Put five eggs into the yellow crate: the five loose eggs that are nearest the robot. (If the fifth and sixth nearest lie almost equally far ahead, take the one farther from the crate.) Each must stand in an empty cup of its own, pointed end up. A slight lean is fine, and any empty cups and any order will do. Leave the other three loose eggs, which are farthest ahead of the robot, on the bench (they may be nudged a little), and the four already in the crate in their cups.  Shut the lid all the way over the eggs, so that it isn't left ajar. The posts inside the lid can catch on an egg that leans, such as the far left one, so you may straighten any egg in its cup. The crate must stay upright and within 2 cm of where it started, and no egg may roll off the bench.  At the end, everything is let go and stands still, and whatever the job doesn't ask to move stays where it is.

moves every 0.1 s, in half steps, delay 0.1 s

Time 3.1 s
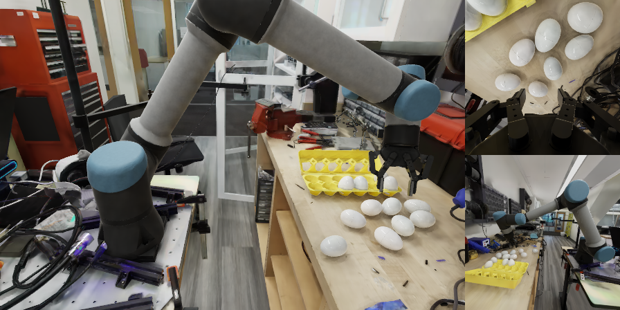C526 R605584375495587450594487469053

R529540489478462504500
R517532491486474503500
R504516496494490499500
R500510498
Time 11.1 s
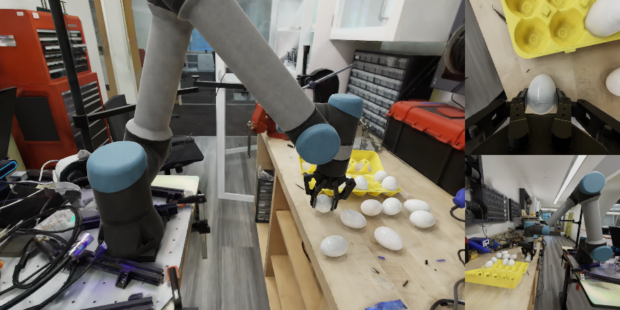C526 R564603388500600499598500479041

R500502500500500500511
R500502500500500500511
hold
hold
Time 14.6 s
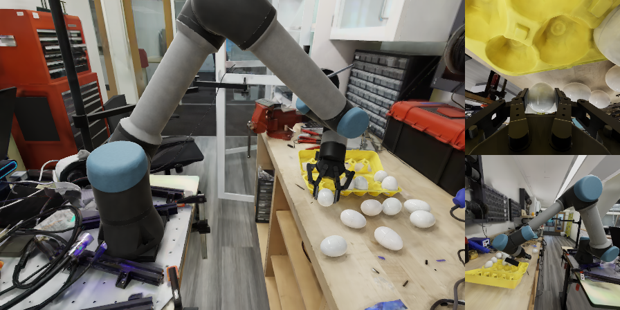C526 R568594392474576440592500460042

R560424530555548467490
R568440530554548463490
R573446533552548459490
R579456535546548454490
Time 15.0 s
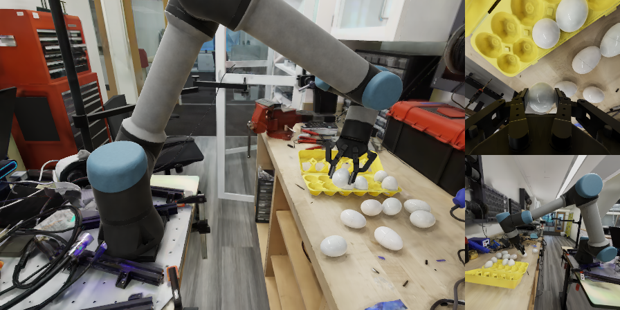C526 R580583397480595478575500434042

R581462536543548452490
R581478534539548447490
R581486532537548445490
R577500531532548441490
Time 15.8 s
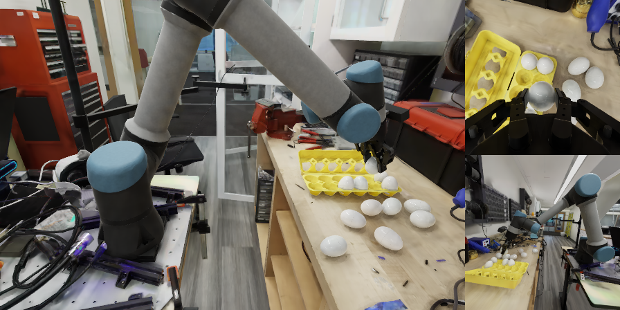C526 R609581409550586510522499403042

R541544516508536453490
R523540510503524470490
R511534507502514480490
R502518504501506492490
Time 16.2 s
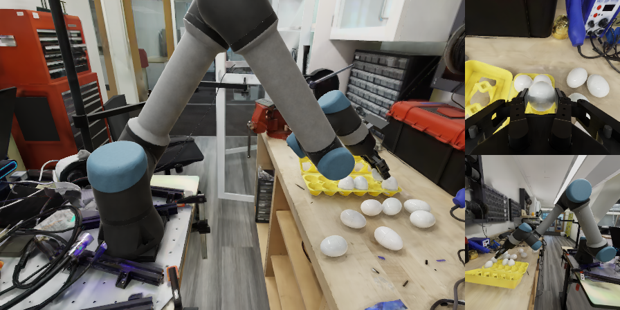C526 R615588411570572503505499400042

R498510504
R498502502
R498502502
hold
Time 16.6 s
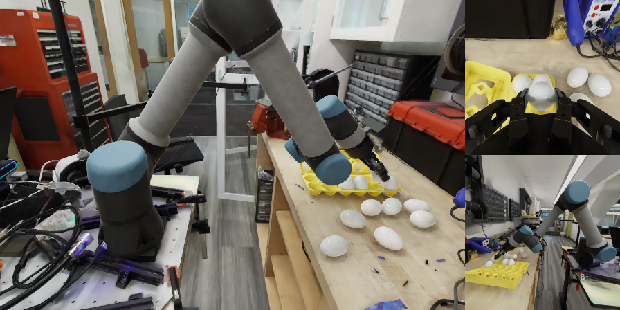C526 R615589411571571502503500400042

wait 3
R498512500
R498524500500498502490
R498532500
R498530498
R500524498
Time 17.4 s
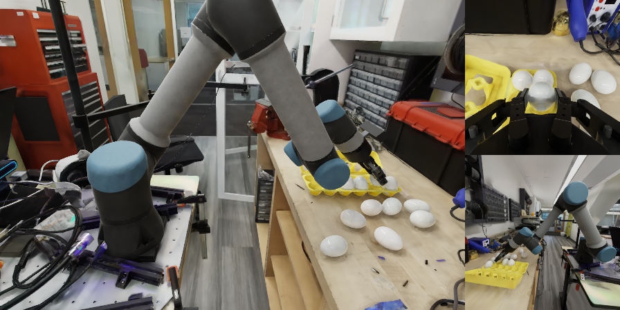C526 R614594411570571503504500400042

R500518498
R502510498
R502506498
R500502498502500500514
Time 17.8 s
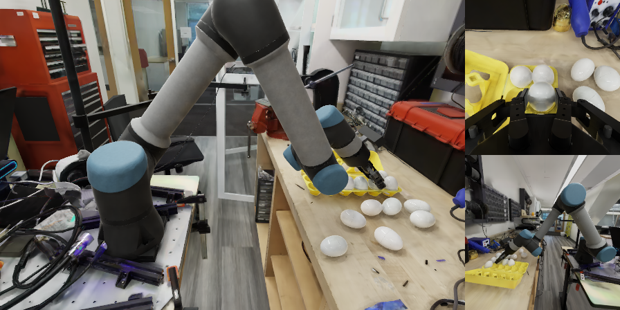C526 R614596411570571503504500400042

R502500498502500500511
R502498498500500500511
R502498498
hold
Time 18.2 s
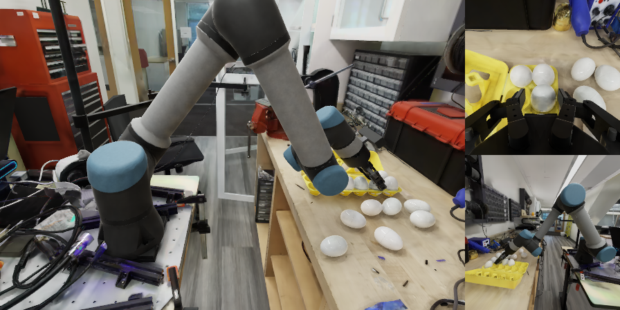C526 R614596411570571503504500400053

hold
hold
hold
R495486493501498510500
R489474489500496522500
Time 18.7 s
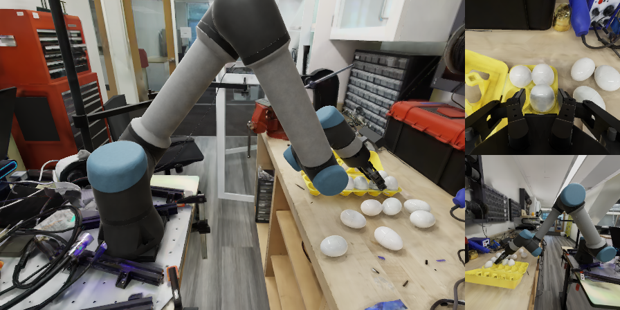C526 R614597411569572503505500400053

R484462476498490548500
R483460468494484568500
R482460454491482581500
R482462450489482581500
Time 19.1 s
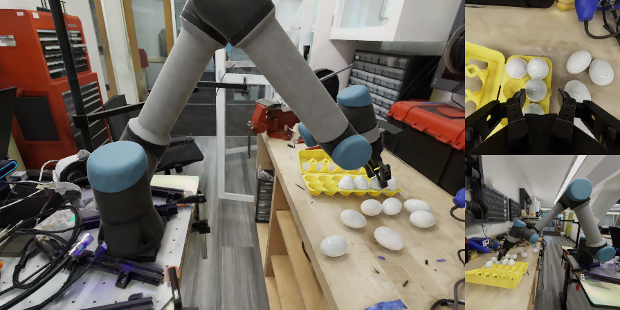C526 R610591406536593505513500401053

R485468444485482581507
R485472442485482581507
R483484444481482581507
R483492448479482580500
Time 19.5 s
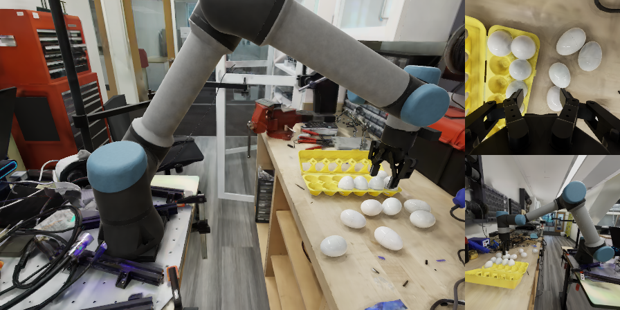C526 R607586396484599496524500403060

R484508456480482570500
R483516464480486560500
R486526479489490537500
R489528489492494521500
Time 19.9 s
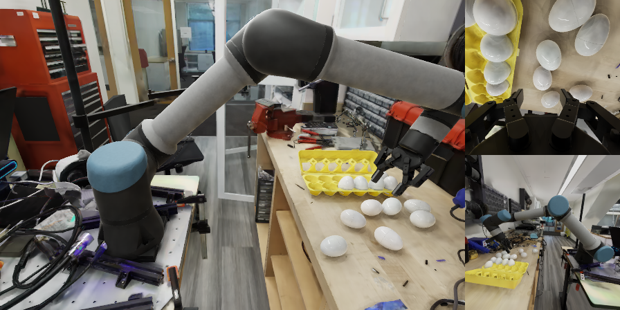C526 R603588389448583482533500405060

R494522497497498506500
R498510500
hold
hold
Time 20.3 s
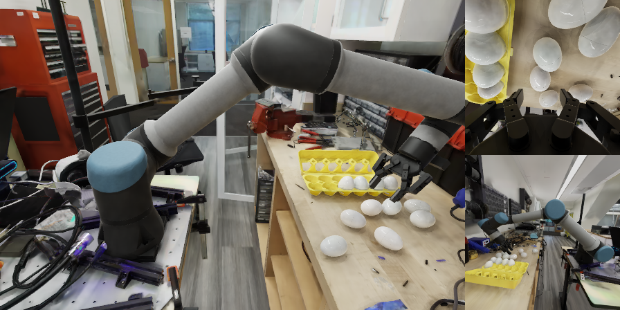C526 R603591388446582481533500406060

hold
R494520499
R488538497
R484554495500498500500
R485552493
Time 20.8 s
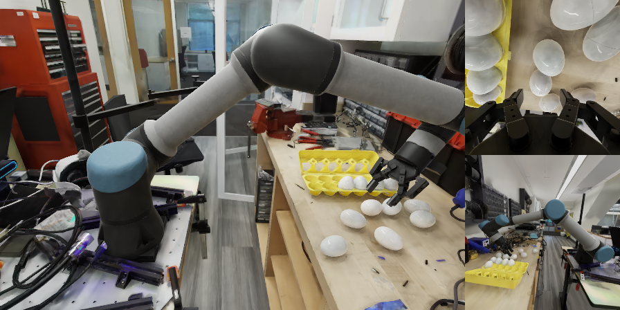C526 R601597388446582480534500406060

R489540493
R490530495
R494516495
R496512496
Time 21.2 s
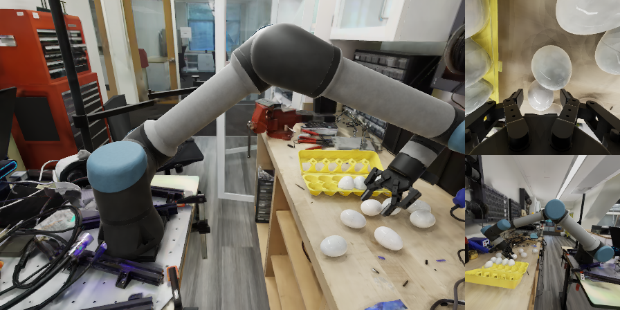C526 R599604387446582480534500406060

R498504496500500500470
R500500496500500500470
R500500498500500500470
R500500498500500500486
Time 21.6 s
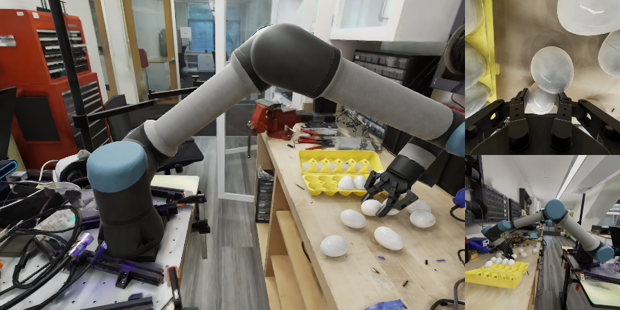C526 R599604387446582480534500406042

R500500498500500500488
R500500498500500500488
R496482502505498492488
R493462505508494483490
R478442520518486457490
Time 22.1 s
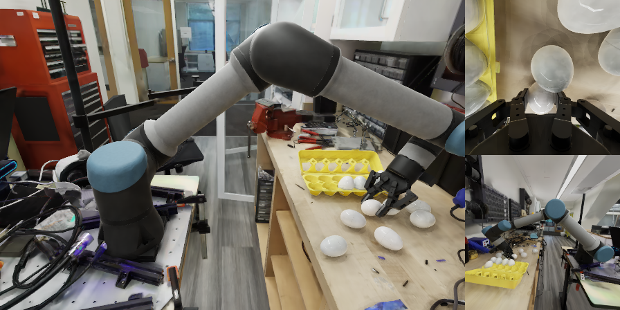C526 R598602387450584481535500407042

R467432531526480438490
R450436542535478425490
R448442545539476423490
R439458551543476426490
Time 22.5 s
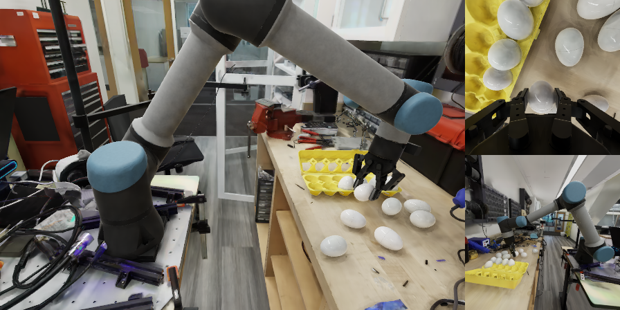C526 R591592394491599496547501412042

R435462552545476428490
R433474554547476430490
R433478552549476430490
R437490551552476432490
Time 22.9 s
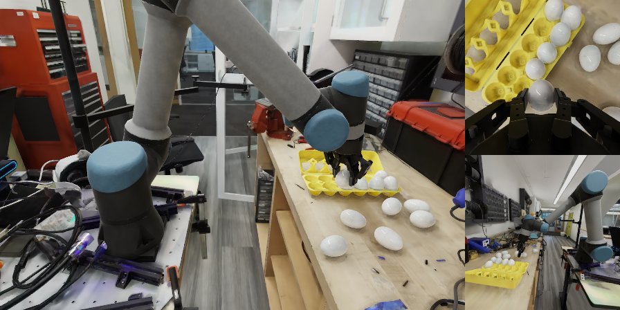C526 R579587404533591526561501421042

R442494545554476437490
R452504538551478446490
R459510530544482454490
R474516520531488471490
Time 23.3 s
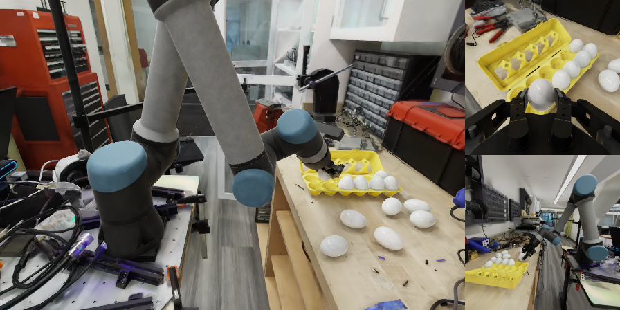C526 R570587411556560557571501430042

R483518510520492482490
R496510504509496493490
R498506502
hold
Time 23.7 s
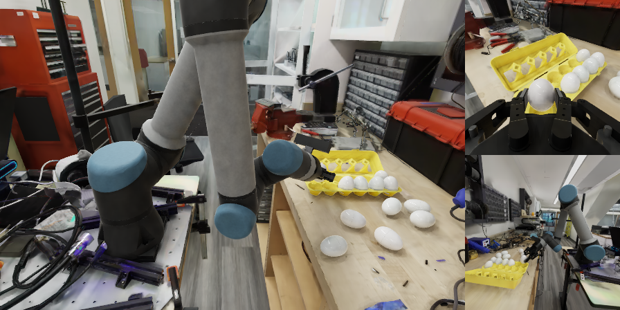C526 R568589412558550564574501433042

hold
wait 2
R498512500
R496524500
R496532500
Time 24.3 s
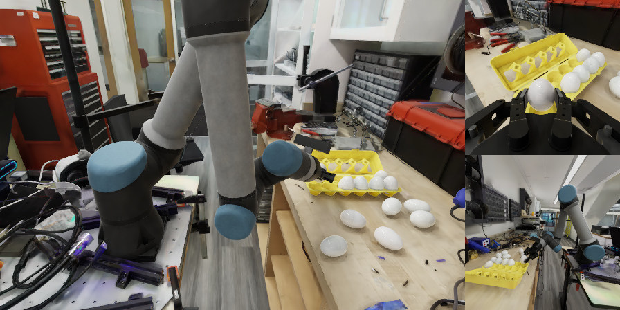C526 R568591412558550564574501433042

R498530500
R500522498
R500516498
R500510498
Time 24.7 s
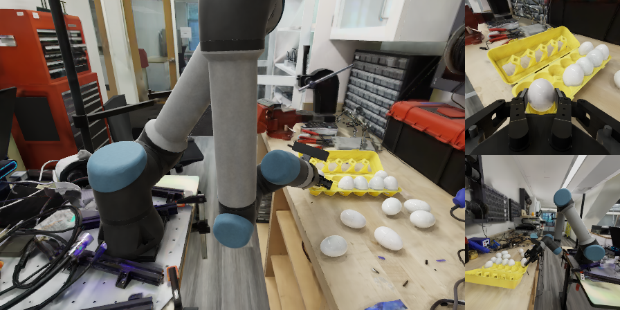C526 R567596412558550564574501433042

R500506500
R502502500500498500514
R502502498500498500511
R502500498500498500511
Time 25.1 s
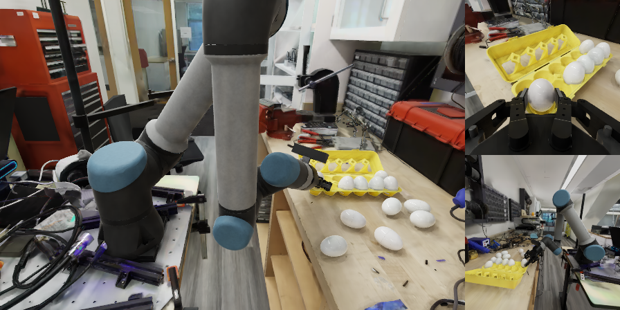C526 R567597412557550565574501433049

hold
hold
hold
hold
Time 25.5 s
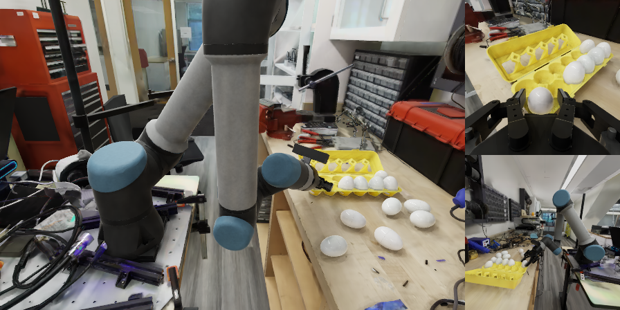C526 R567597412557550565575501433052

hold
R495480489496504504500
R488462479493508507500
R492448457478524524500
R499452444464538539500
R512462437455548554508
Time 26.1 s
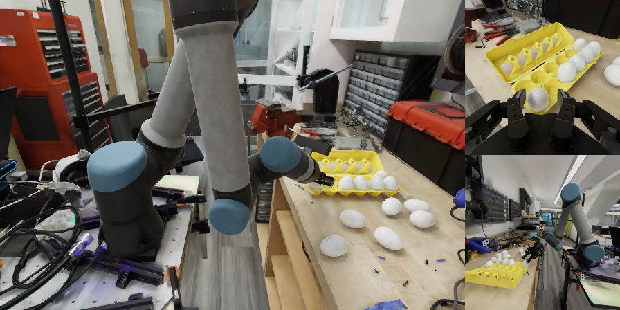C526 R566590405557565551565502424052

R517476441459550558508
R525488444464550561507
R527492444468550563500
R531498445476550566500
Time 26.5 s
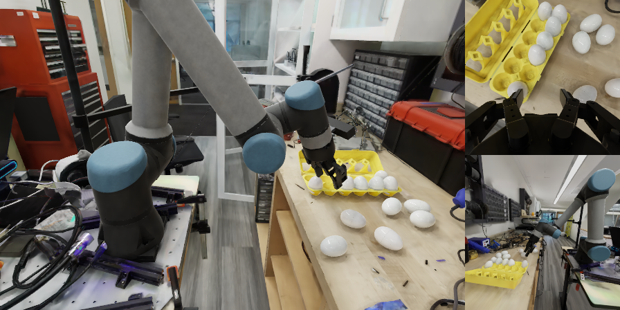C526 R570587394536592516537501407060

R533502445480550568500
R535508445488550569500
R537510447489550571500
R535512451497550572500
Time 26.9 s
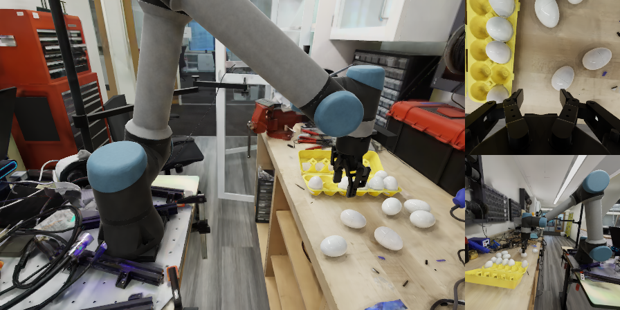C526 R576587384495600501505501400060

R532514455501550572500
R530516459510550569500
R528516462514550570500
R523516470517542560500
